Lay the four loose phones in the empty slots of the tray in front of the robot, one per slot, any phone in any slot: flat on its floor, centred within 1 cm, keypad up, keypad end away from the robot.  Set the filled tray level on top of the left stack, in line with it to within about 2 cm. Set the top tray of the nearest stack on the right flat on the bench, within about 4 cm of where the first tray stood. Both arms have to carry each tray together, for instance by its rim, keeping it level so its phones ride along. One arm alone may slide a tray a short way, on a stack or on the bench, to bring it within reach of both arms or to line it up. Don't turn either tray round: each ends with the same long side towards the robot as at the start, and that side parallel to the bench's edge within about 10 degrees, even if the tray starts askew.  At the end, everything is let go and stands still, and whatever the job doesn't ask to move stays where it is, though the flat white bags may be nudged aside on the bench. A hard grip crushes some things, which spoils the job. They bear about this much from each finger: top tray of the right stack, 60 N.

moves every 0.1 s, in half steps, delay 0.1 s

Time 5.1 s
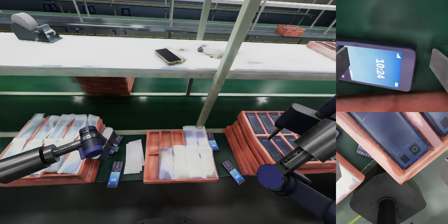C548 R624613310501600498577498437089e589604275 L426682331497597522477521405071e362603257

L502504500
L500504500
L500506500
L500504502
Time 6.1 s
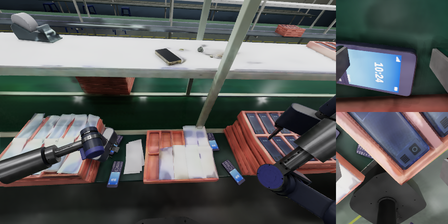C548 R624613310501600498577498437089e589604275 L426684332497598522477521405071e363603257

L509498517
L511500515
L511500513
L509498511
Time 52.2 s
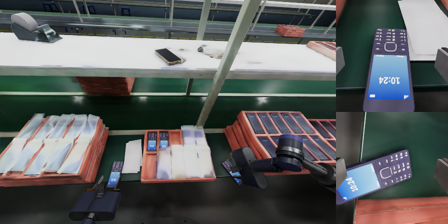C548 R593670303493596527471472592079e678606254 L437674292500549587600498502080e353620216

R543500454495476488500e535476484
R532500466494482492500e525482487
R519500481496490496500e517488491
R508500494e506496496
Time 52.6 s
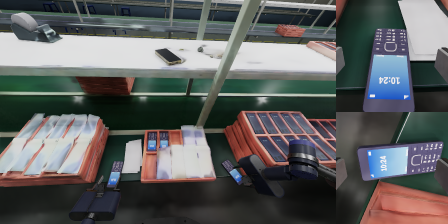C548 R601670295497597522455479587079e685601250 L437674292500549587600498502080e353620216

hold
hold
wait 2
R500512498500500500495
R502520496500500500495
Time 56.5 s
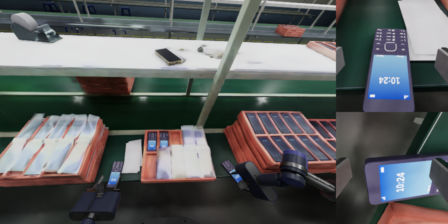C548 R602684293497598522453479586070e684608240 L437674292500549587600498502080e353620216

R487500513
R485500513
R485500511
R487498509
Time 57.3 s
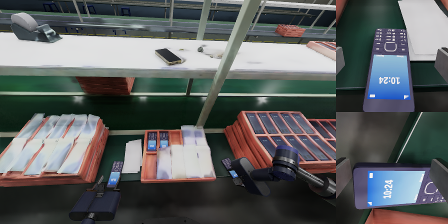C548 R598683297497598522453479586070e678611243 L437674292500549587600498502080e353620216

R492500506
R494500506
R494500504
R494500504
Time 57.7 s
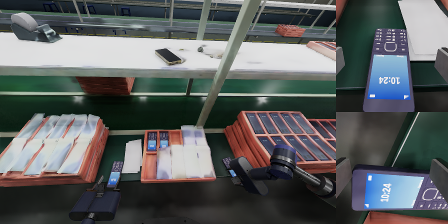C548 R597684298498598521454480586070e677613244 L437674292500549587600498502080e353620216

R496500504
R496500504
R496500504
R496500502
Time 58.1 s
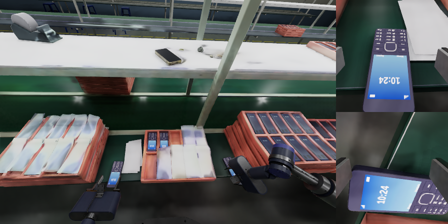C548 R595684299497598522454480586070e675613244 L437674292500549587600498502080e353620216

R496500502e492510492
R496500504e490510491
R496502502
R496500502
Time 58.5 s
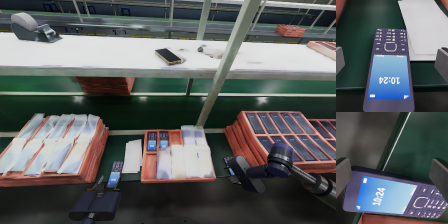C548 R594683300497598522454480586070e674615244 L437674292500549587600498502080e353620216

R496500504
R496500504
R496500502
hold
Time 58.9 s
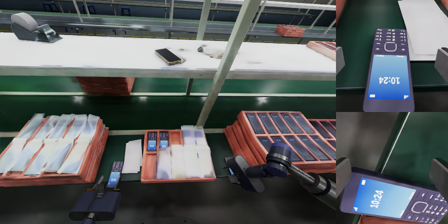C548 R594684300497598521454480586070e673615244 L437674292500549587600498502080e353620216

hold
hold
hold
hold
R500488500500498500520
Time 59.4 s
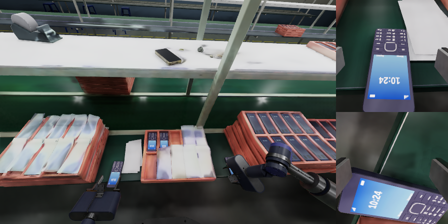C548 R593684300497598522454480586070e673615244 L437674292500549587600498502080e353620216

R500476498500498500520
R502472498500500500505
R502472498
R502472498
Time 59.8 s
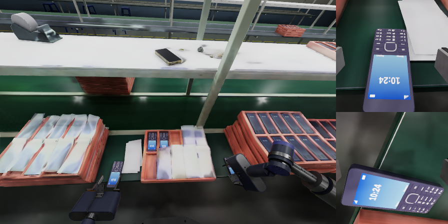C548 R593680300497598521453480586090e673615245 L437674292500549587600498502080e353620216

R502472498
R500476500
R500488500
hold
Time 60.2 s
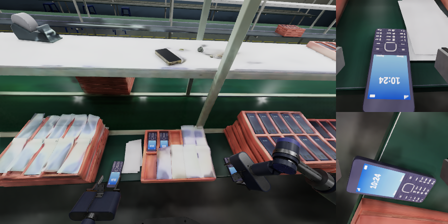C548 R593675299497598521453480586090e673614247 L437674292500549587600498502080e353620216

hold
hold
R494500498500502502500e498502496
R474504496502504508500e495510490
R448508493503504518500e487520477
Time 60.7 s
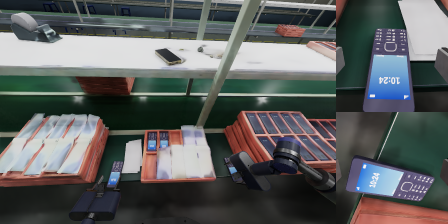C548 R593674300497598522453479586090e673614247 L437674292500549587600498502080e353620216

R424510489502508526500e480528465
R407510486500512534500e473536454
R393506484500516540500e467540442
R387498483499522544500e462542430
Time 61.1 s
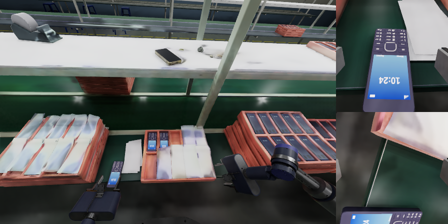C548 R575675298477594525466468589090e668620238 L437674292500549587600498502080e353620216

R385488487501526548500e459542417
R394482492499532552500e456540403
R408476498497538554500e454534391
R428472506497542554500e449528381
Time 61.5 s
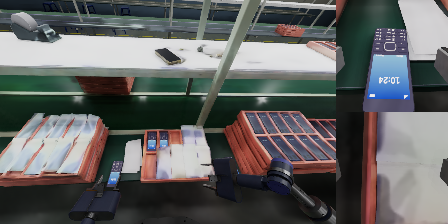C548 R551672296450580533500462592090e659629220 L437674292500549587600498502080e353620216

R453470515497548552500e448518373
R485474521495552550500e446508371
R515480523495554546500e448496369
R545488525496558540500e444486368
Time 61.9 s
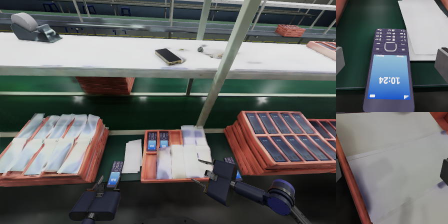C548 R544665301438558553546472584090e649632193 L437674292500549587600498502080e353620216

R573498522498558534500e445476375
R595506514498556530500e447466379
R612514501498556526500e449458389
R619518491499552520500e452454399
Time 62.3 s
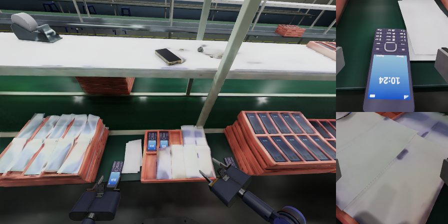C548 R561664306453545576582490556090e637627168 L437674292500549587600498502080e353620216

R621520481499546512500e453454413
R616518473501542510500e458454425
R604516468502536506500e466458438
R586512469500530504500e471464452
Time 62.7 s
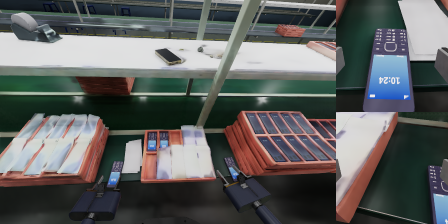C548 R586668302477540589597499525090e628617150 L437674292500549587600498502080e353620216

R560508476502520502500e480474469
R535506484502510500500e489484481
R514502495e494494494
hold
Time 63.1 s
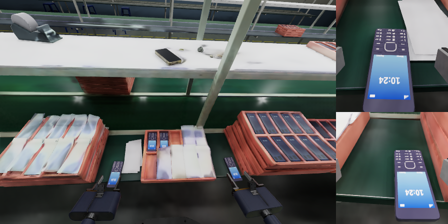C548 R597669298488539591599500513090e625613144 L437674292500549587600498502080e353620216

hold
hold
hold
R506506502500502500495e496502502
R510514505500502500495e502506506
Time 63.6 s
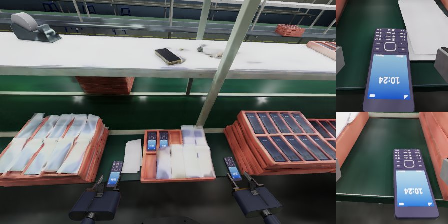C548 R597670298488539591599500512088e625613144 L437674292500549587600498502080e353620216

R510516505500500500490
R508514504500500500490
R508512504500500500492
R506510504500500500494
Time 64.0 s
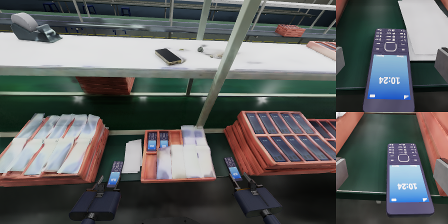C548 R600673299489540591599500511076e626613145 L437674292500549587600498502080e353620216

R506510502
R506510502
R506508502
R504506502
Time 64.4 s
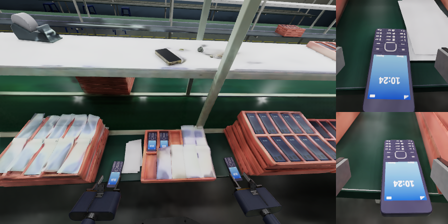C548 R601675299490540591599500511072e628614146 L437674292500549587600498502080e353620216

R504506502e496502504
R504506502e494502502
R504506502500502500500e494502502
R504506502e492502502
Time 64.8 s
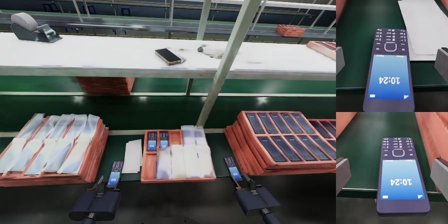C548 R602677300490540591599500511072e629615147 L437674292500549587600498502080e353620216

R502504502
R502504502
R502504502
R502504500
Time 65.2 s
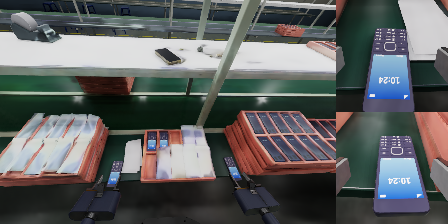C548 R602678300490540591599500511072e629615148 L437674292500549587600498502080e353620216

R502504500
R502504502
hold
R502504500
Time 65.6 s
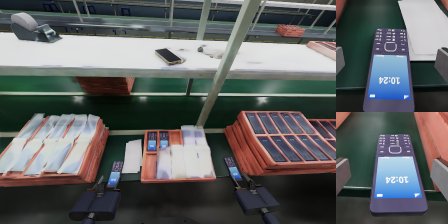C548 R603678300490540591599500511072e630616148 L437674292500549587600498502080e353620216

R504504500
R504504502
hold
hold
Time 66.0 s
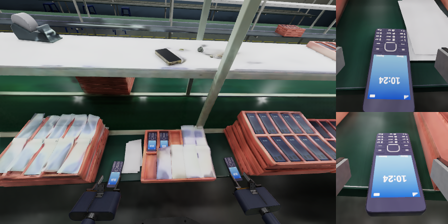C548 R603679300490540591599500511072e631616149 L437674292500549587600498502080e353620216

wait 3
R500504500
R500508502
R500506502
R500504502
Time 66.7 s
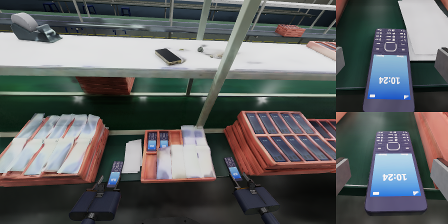C548 R603680301490540591599500511072e632616149 L437674292500549587600498502080e353620216

R500506502
R500506502
R500504502
R500504500
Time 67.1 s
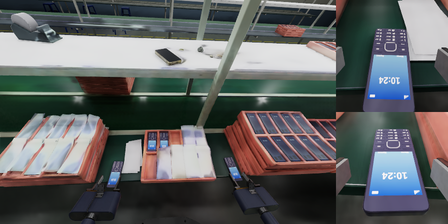C548 R603681301490540591599500511072e632617150 L437674292500549587600498502080e353620216

R498504500
R500504502
R500504502
R500504502
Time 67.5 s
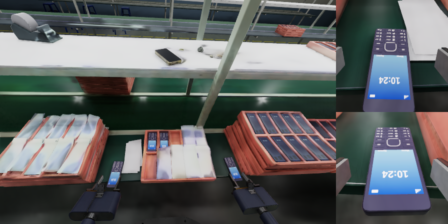C548 R603682301490540591599500511072e632617151 L437674292500549587600498502080e353620216

R500504502
R500506500
R500504500
hold
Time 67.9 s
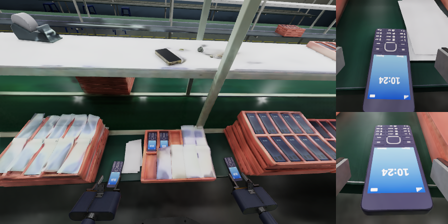C548 R603683301490540591599500511072e633617151 L437674292500549587600498502080e353620216

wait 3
R500500500500502500495
R500500500500502500495
R498502500500500500490
R500500500500500500490
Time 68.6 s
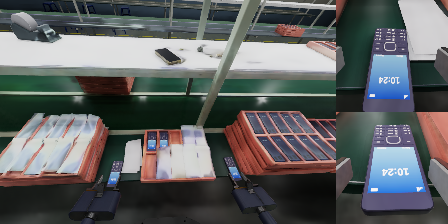C548 R603683301491540591599500510068e632618151 L437674292500549587600498502080e353620216

R500500500500500500490
R500500500500500500490
R500500500500500500490
R500500500500500500495
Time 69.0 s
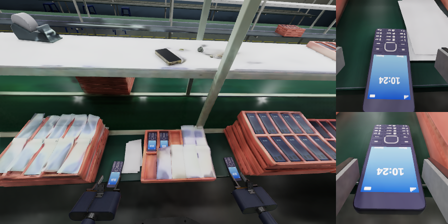C548 R603683302491539591599500510056e632618151 L437674292500549587600498502080e353620216

R500500500500500500495
R500500500500500500495
R500500500500500500505
hold
